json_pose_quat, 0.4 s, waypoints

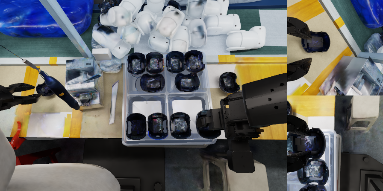R 216 -402 169, 0 0 -100, -4 100 0, 38. L 363 310 98, 44 -36 -82, -63 -78 0, 49. Camera 149 -200 789, 27 5 -96, 1 -100 -5
{"right": {"position": [0.216, -0.402, 0.169], "rotation": [0.001, -0.020, 1.000, 0.000], "gripper": 0.038}, "left": {"position": [0.363, 0.310, 0.098], "rotation": [0.100, 0.899, -0.320, 0.281], "gripper": 0.049}}

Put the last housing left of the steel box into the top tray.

{"right": {"position": [0.215, -0.402, 0.169], "rotation": [0.001, -0.019, 1.000, -0.001], "gripper": 0.025}, "left": {"position": [0.388, 0.320, 0.083], "rotation": [0.097, 0.903, -0.306, 0.285]}}
